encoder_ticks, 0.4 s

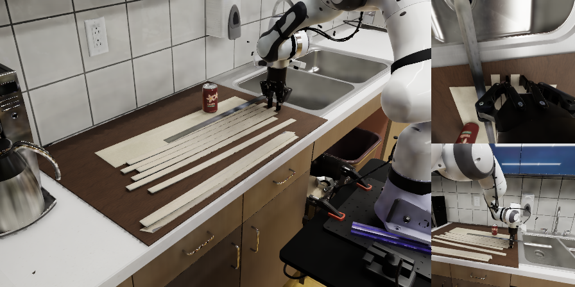R joints -31 42 4 -96 -3 137 -112, 600 -316 205, 0 0 -100, -99 10 0, 38. Camera -171 959 881, 56 -67 -50, -77 -64 0
1690,2526,2095,957,2008,3610,774,38

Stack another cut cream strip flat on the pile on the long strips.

1693,2519,2093,951,2006,3611,777,0
